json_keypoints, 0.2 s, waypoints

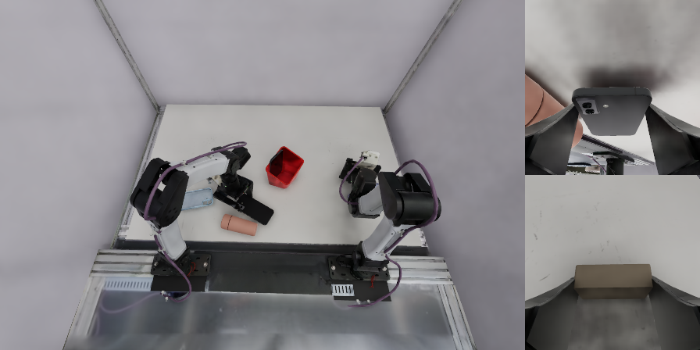R 385 -355 39, 93 -26 -25, -27 -96 0, 74. L 232 103 25, -10 -6 -99, 86 -51 -6, 71. Camera -114 16 848, 49 2 -87, 2 -100 -1
{"right": {"points": [273.5, -324.1, 69.4, 397.9, -309.6, 39.0, 372.9, -400.2, 38.8]}, "left": {"points": [244.5, 110.6, 144.2, 271.4, 79.8, 22.5, 192.9, 126.5, 27.7]}}

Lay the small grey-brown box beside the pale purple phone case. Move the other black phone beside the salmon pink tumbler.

{"right": {"points": [274.0, -325.3, 69.9, 393.5, -329.1, 41.5, 380.2, -380.5, 41.9]}, "left": {"points": [246.2, 96.9, 131.9, 262.1, 69.4, 13.5, 217.4, 92.3, 12.8]}}
